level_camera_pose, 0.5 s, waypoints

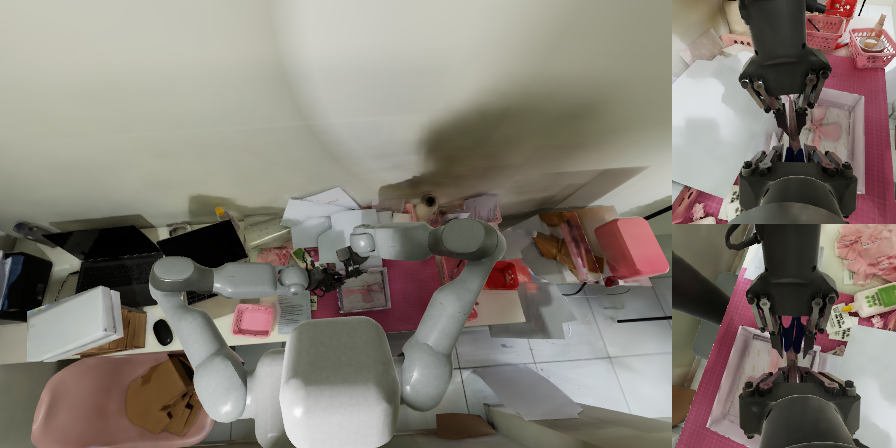R 30 1222 282, -15 97 -17, -40 10 91, 15. L 8 1230 273, 59 78 21, 35 0 -94, 33. Camera 1364, -1 92 38, 100 1 0
R508806321485597483460510591015 L502808318559578521535500406033

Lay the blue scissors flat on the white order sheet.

R508805320485597482460510591036 L502808318559578521535499406000
